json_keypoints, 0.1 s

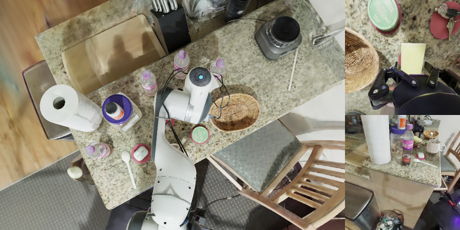R 740 64 17, -1 -1 -100, 1 100 -1, 86. Camera 487 80 1079, 16 5 -99, 28 -96 0
{"arm": {"points": [741.3, 64.8, 137.5, 739.9, 11.0, 17.8, 740.8, 117.3, 17.2]}}

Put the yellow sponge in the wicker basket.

{"arm": {"points": [735.9, 64.5, 133.0, 734.5, 11.5, 12.9, 735.4, 117.8, 13.1]}}
